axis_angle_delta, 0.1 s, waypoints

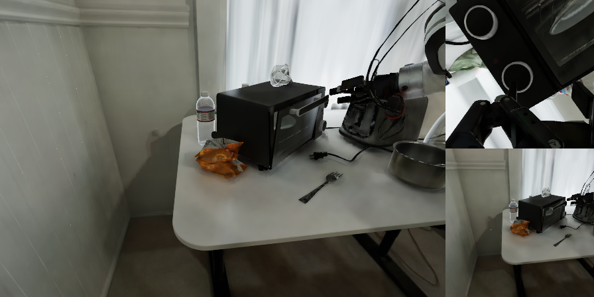R 655 170 187, 75 55 -37, -32 79 52, 61. Camera 18 666 366, 87 -16 -46, -18 -98 1

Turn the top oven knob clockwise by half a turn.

position: 1.4 -1.7 -1.2; rotation: -0.86 -0.51 0.01 9.7; gripper: 6.2
